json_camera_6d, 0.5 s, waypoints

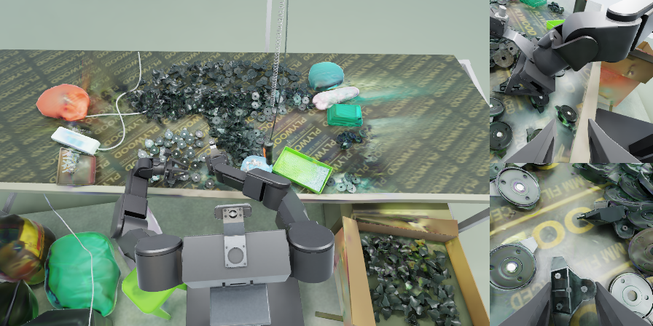R -139 -21 1459, -16 -15 98, 95 -28 11, 40. L -255 32 1301, 94 8 33, 19 68 -71, 29. Camera 1278, -2 -49 -87
{"right": {"position": [-0.139, -0.021, 1.459], "rotation": [-0.256, -0.949, -0.186, 0.954, -0.279, 0.112], "gripper": 0.040}, "left": {"position": [-0.255, 0.032, 1.301], "rotation": [0.285, -0.732, -0.619, 0.191, 0.676, -0.711], "gripper": 0.029}}

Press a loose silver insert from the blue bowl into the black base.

{"right": {"position": [-0.139, -0.021, 1.460], "rotation": [-0.254, -0.950, -0.182, 0.953, -0.278, 0.120], "gripper": 0.055}, "left": {"position": [-0.255, 0.032, 1.301], "rotation": [0.280, -0.732, -0.620, 0.190, 0.676, -0.712], "gripper": 0.030}}
